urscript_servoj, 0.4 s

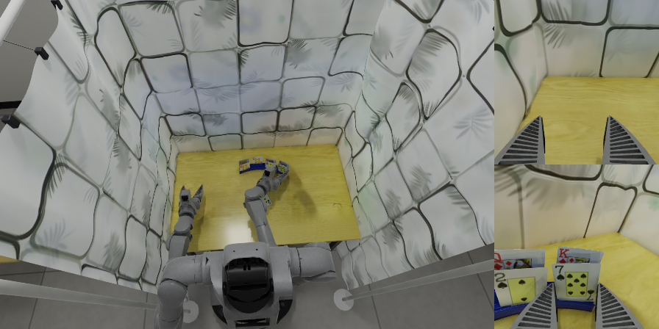R joints -74 20 -14 -96 -3 -33 -55, 580 -220 56, 67 -56 -49, -55 -81 18, 59. L joints 104 16 -6 -140 -24 45 12, 494 273 101, 86 0 -50, 1 -100 1, 89. Camera -147 -12 1447, 49 -1 -87, -6 -100 -3
servoj([-1.2962, 0.3440, -0.2500, -1.6808, -0.0466, -0.5843, -0.9597]) # right
rq_move(130) # right
servoj([1.8152, 0.2783, -0.1086, -2.4411, -0.4122, 0.7890, 0.2056]) # left
rq_move(66) # left

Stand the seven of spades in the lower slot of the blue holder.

servoj([-1.3479, 0.2916, -0.2362, -1.7421, 0.0825, -0.4821, -0.9164]) # right
rq_move(153) # right
rq_move(64) # left
